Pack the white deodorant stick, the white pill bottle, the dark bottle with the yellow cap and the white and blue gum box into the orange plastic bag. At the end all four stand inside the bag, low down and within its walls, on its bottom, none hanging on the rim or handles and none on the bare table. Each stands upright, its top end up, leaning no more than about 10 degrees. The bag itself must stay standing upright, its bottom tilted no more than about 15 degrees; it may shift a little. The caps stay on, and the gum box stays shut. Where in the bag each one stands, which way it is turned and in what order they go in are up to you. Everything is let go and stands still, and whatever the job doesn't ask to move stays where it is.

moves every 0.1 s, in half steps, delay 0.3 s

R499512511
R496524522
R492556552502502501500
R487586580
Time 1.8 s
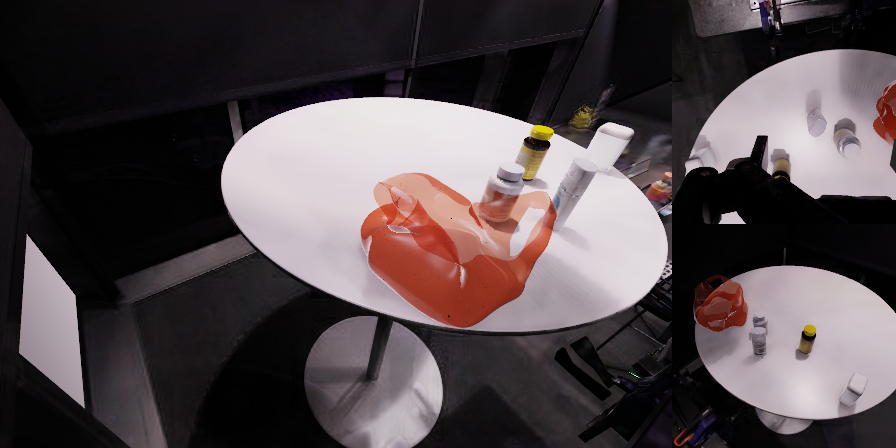C538 R612478346508599490408503462088e653414243

R486612604505504503493
R487628618505504503493
R487632624505506505490
R488632626505506505495
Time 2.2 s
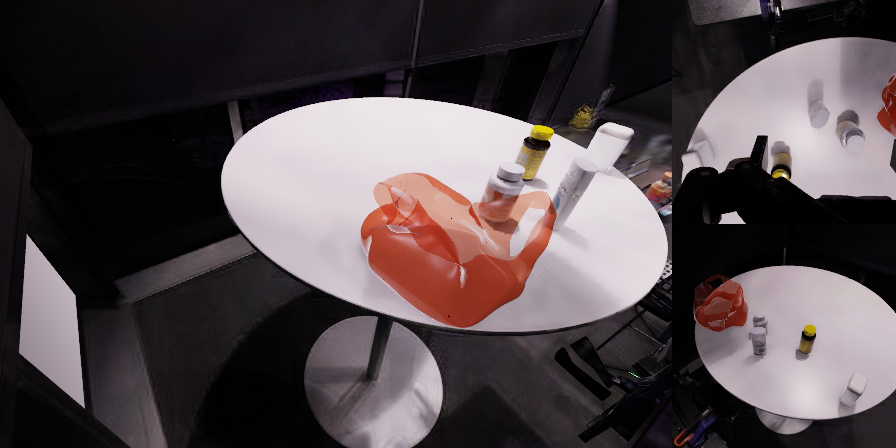C538 R609487355507599492407503463085e650413250

R486630627506504507491
R481626626506504507495
R477624627505504509491
R476624629505504509495
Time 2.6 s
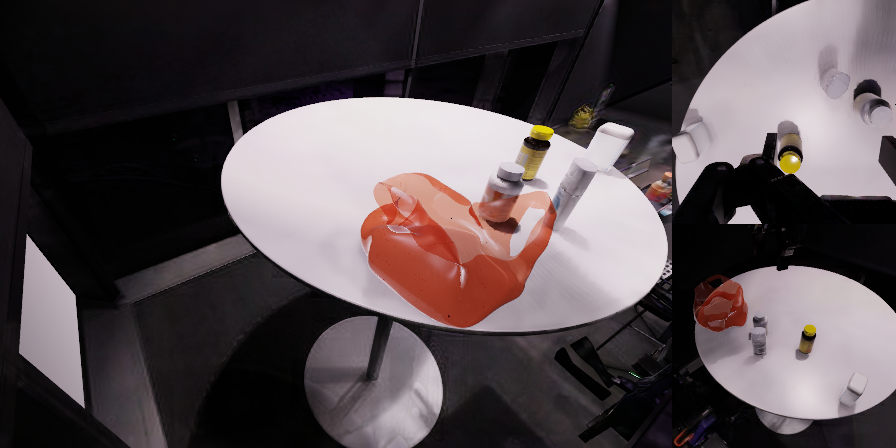C538 R608505370506600495406504465074e644413263

R477628625505504509495
R480632620504504507500
R484622598504502505500
R487612580
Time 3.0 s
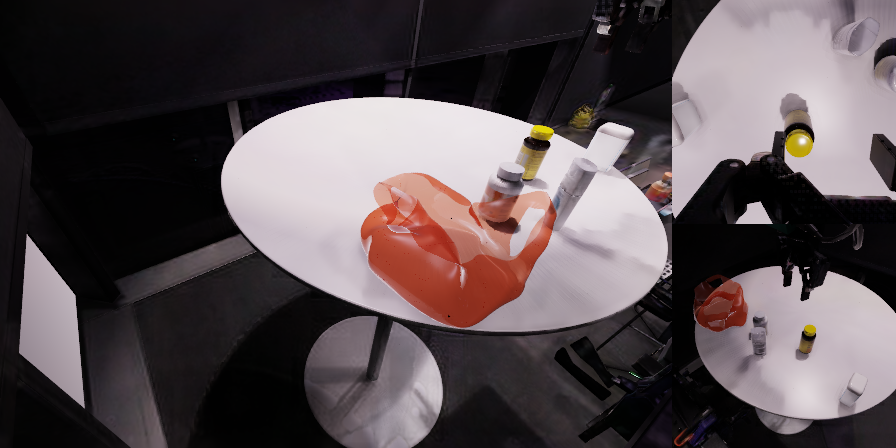C538 R605525386503600498405502468065e637416280

R489580557
R492554540
R493524527
R495504520
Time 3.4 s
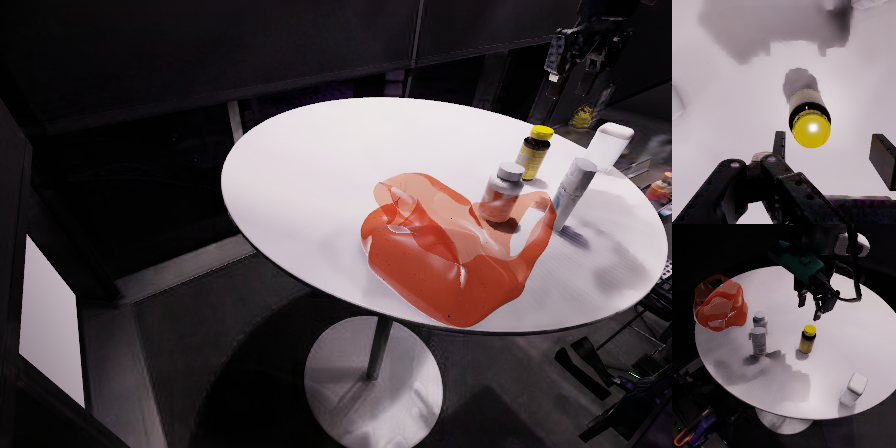C538 R603544398502600499405502469064e631423296

R496494516
R496492514
R498494509
R499498504
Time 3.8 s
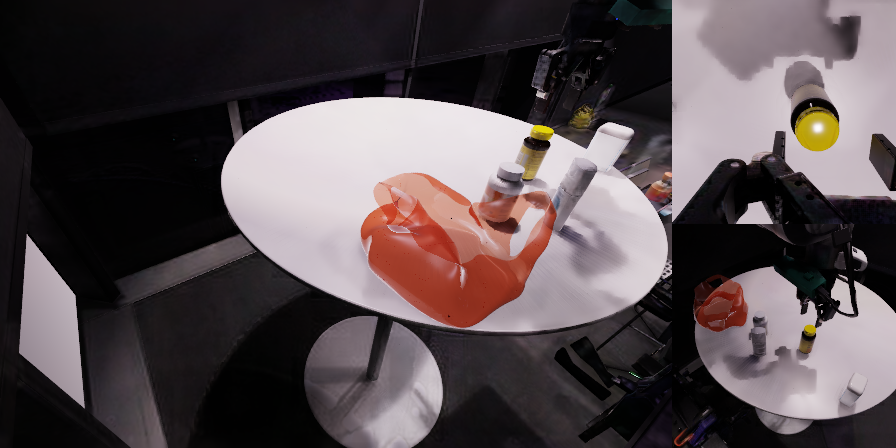C538 R603550401502600499405502469064e629426301

hold
hold
hold
hold
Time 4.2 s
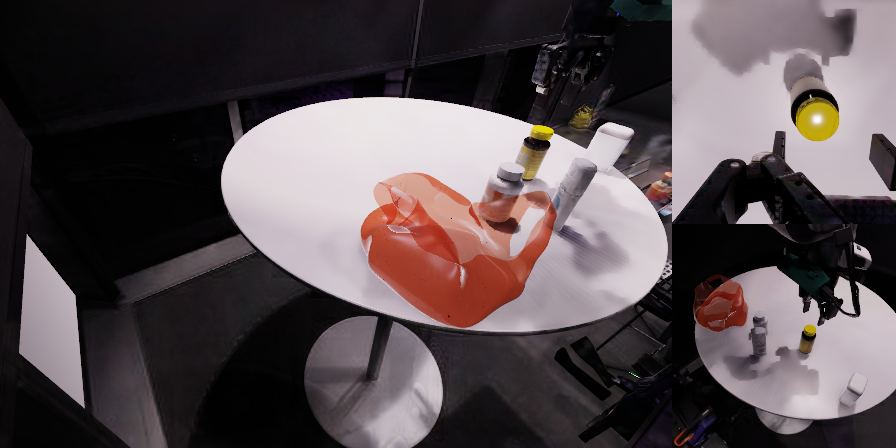C538 R603549402501600500405501469064e629426301

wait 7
R501516502
R501534502
R501552502
R500564500
R501560498
R501552498
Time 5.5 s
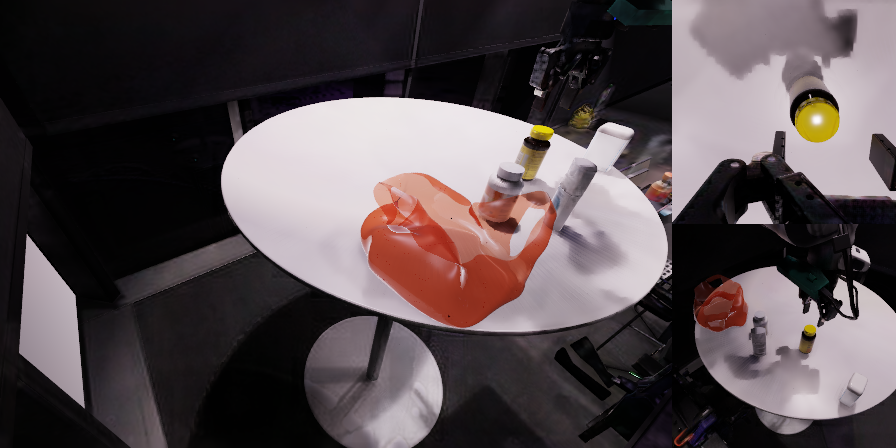C538 R602552403500600500405501469064e628428302

R503534497
R503520497
R503508497501500502492
R501504498501500502492
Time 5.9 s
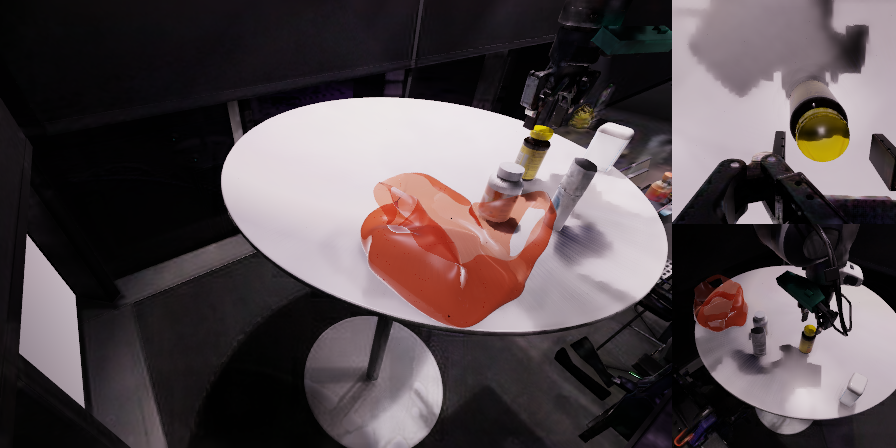C538 R602560403501600500405501469064e627430306

R501500496498500501487
R503500495498500501493
R503500495498500501495
R503500495
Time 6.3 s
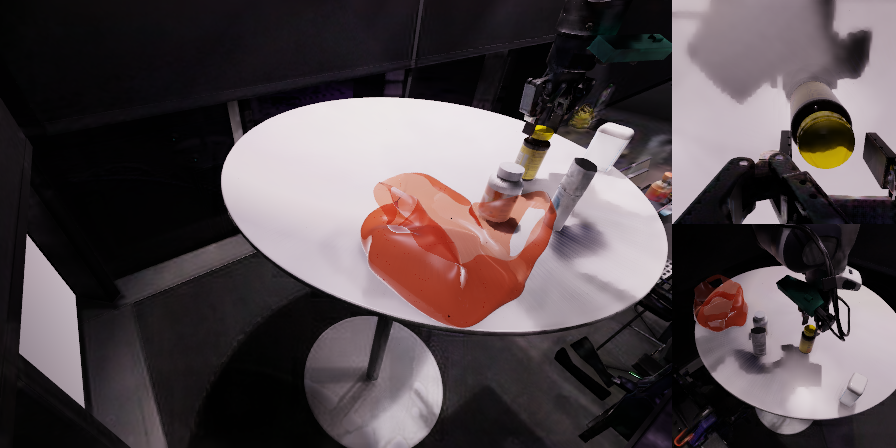C538 R602562403501600500405501470055e626431307

R503500495
R500500494
R500500494
R500500494
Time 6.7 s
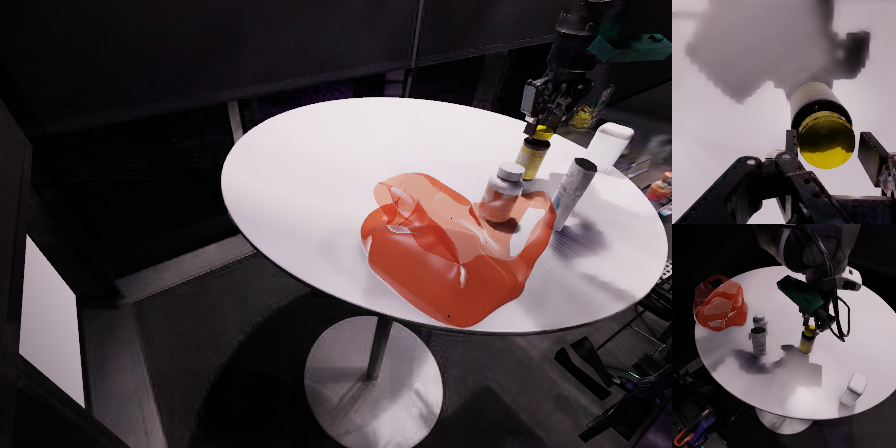C538 R602562403500600500405500470049e626431307

R501500496
R503500495
R501500496500500500460
R501500498500500500460
R501498498500500500460
R501498498500500500461
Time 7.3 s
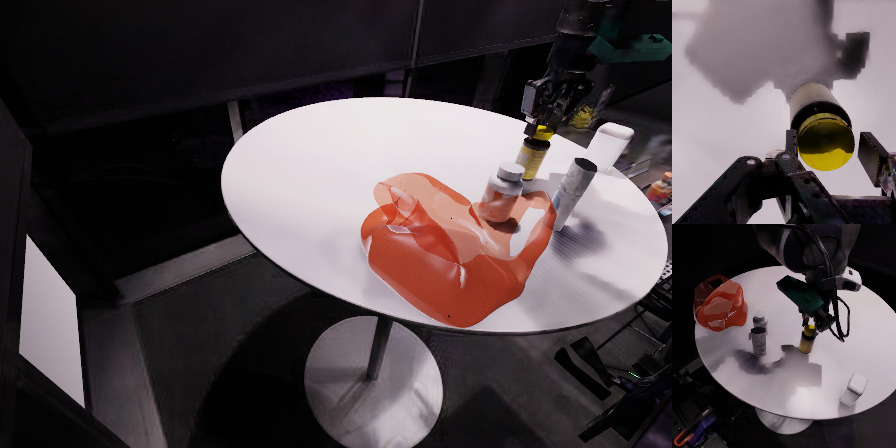C538 R602562403500600500405500470047e627431307

R501498498500500500461
R499498498500500500461
hold
hold
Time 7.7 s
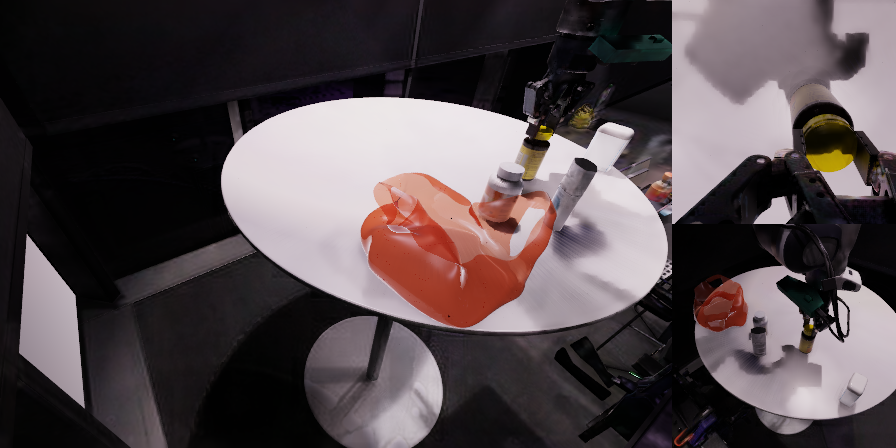C538 R602562403500600499405500470039e627431307

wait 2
R501484498
R501468498
R496424493500504500490
R491382490502508499490
R470352467502518499490
R449336444502530499490
R421358410503540497490
